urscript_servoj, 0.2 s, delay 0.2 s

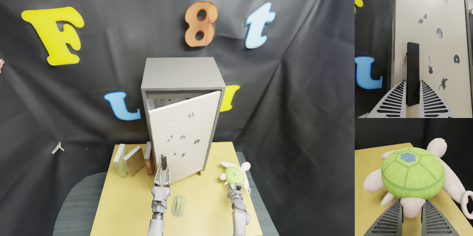R joints -92 2 22 -126 7 -58 -2, 461 -437 90, 68 -26 -69, -35 -94 1, 43. L joints 121 3 24 -152 18 2 6, 438 81 497, 97 -14 18, -14 -99 0, 29. Camera -54 39 1400, 70 -5 -71, -6 -100 1
servoj([-1.6035, 0.0394, 0.3791, -2.2048, 0.1244, -1.0207, -0.0329]) # right
rq_move(163) # right
servoj([2.1134, 0.0493, 0.4125, -2.6461, 0.3102, 0.0298, 0.1006]) # left
rq_move(194) # left

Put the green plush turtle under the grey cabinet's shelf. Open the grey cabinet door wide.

servoj([-1.6319, 0.0442, 0.3887, -2.2322, 0.1326, -1.0208, -0.0228]) # right
rq_move(255) # right
servoj([2.1347, 0.0573, 0.4278, -2.6493, 0.3250, 0.0142, 0.1122]) # left
rq_move(215) # left
